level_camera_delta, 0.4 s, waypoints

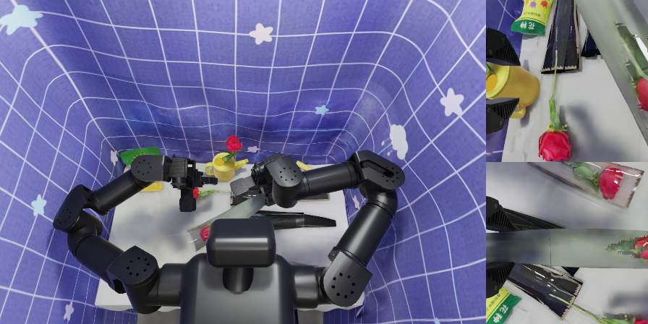R 90 1013 434, 5 100 2, -41 0 91, 41. L -127 1057 515, 32 87 37, -95 29 15, 44. Camera 1235, 1 87 50, 100 -1 0

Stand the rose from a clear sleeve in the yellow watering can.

R505446512505491490459 L498512477483480492501
